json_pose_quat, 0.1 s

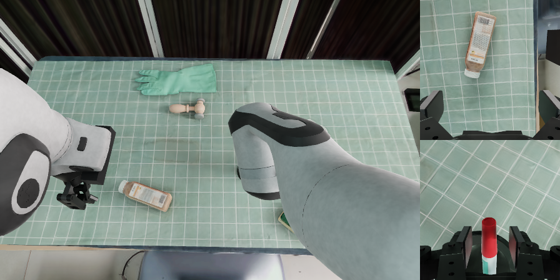R 507 -94 131, 43 30 -85, 57 -82 0, 34. L 336 247 322, 1 -3 -100, -100 1 -1, 85. Camera 191 -7 873, 41 5 -91, 8 -100 -2
{"right": {"position": [0.507, -0.094, 0.131], "rotation": [0.081, -0.918, -0.288, -0.259], "gripper": 0.034}, "left": {"position": [0.336, 0.247, 0.322], "rotation": [0.006, 0.705, -0.709, 0.016], "gripper": 0.085}}

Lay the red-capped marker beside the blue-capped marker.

{"right": {"position": [0.513, -0.090, 0.122], "rotation": [0.081, -0.918, -0.289, -0.261], "gripper": 0.031}}
